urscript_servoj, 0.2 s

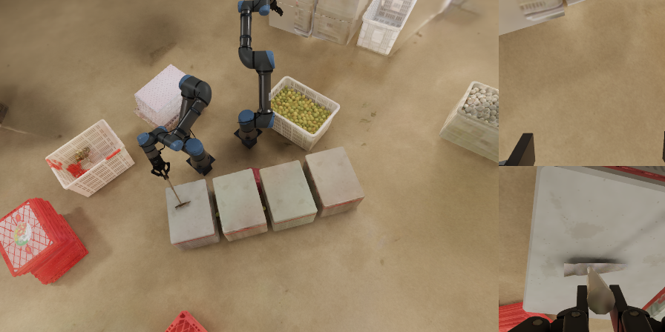R joints -170 -52 -139 -60 120 -237, 121 -483 405, 57 -5 -82, 8 100 0, 17. L joints 41 -126 -34 -87 70 41, -530 865 610, -9 49 -87, 99 15 -1, 87. Camera 1175 -363 2165, -41 19 -89, 54 84 -7
servoj([-2.9597, -0.9104, -2.4225, -1.0544, 2.0967, -4.1436]) # right
rq_move(205) # right
servoj([0.7199, -2.2050, -0.5960, -1.5190, 1.2206, 0.7176]) # left
rq_move(0) # left

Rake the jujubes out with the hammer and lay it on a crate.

servoj([-2.8897, -0.9010, -2.3849, -1.0985, 2.0353, -4.0817]) # right
rq_move(254) # right
